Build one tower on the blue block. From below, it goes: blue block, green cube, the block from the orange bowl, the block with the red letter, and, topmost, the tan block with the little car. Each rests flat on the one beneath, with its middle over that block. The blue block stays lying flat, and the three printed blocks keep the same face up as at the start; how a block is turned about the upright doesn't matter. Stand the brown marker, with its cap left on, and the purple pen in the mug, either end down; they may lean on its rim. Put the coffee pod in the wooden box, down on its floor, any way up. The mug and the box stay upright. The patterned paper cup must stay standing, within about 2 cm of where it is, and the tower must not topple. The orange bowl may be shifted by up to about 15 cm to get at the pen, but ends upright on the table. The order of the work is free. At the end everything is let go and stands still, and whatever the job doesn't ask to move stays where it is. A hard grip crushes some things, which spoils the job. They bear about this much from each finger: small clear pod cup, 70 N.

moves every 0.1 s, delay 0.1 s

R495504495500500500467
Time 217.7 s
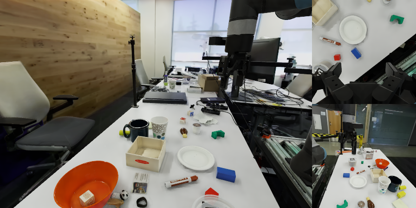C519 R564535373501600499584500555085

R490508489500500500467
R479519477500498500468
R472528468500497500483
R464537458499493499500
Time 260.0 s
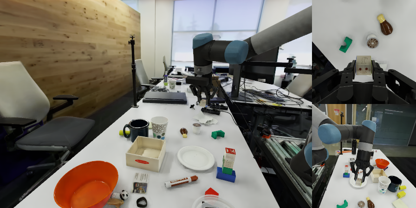C519 R560564421520594527420500560028

R501501425500488500490
R502501425500488500490
R501501425500489499490
R502501425501489499490
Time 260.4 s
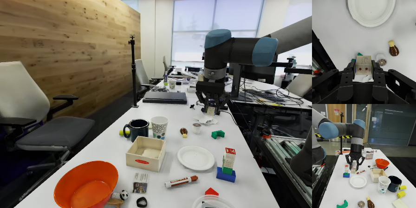C519 R560564395516594529412500548028

R502501425501489499490
R502501427500491500490
R502501429500493500490
R502501439500496500490
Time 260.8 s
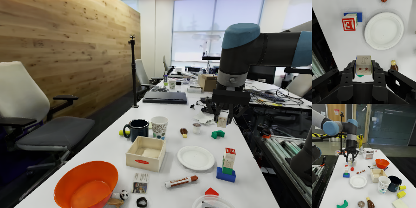C519 R560564368513594532407500536028

R501500448
R500499465
R499498474
R498498489
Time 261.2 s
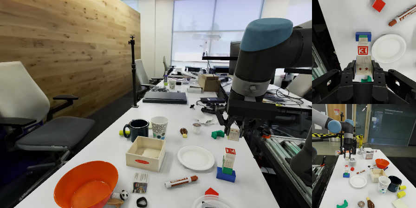C519 R561565351512594532406501534028

R498497495
R498498500
R498498500
R498498500
R498498500
R498498500
R499499500
hold
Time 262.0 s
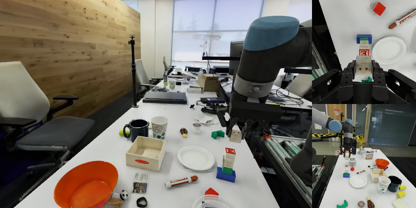C519 R561564348512594532406500534028

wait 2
R501507504
R503514509
R506526513
R508534515500499499490
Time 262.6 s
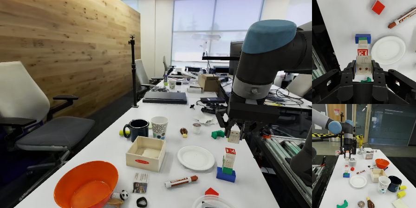C519 R560567350511594532406500534028

R507531510
R505524505
R504515500
R504513500
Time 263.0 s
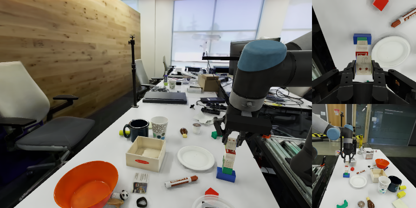C519 R561576353511594532406499533028

R504508500500500499522
R504506500500500499522
R504504500500500499522
R504504500499500499514
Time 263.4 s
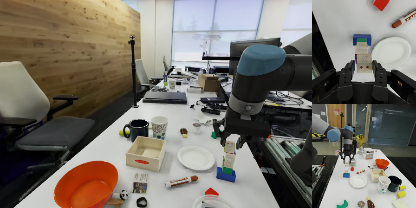C519 R561577353511594533406499533042

R504504500
R503502500
R502501500
hold
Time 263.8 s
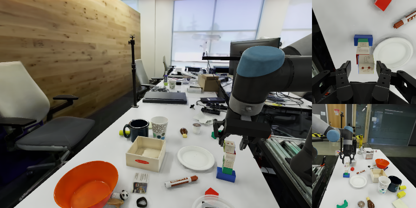C519 R562578353511594532406500533050

hold
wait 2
R499491500
R497482501
R495470501
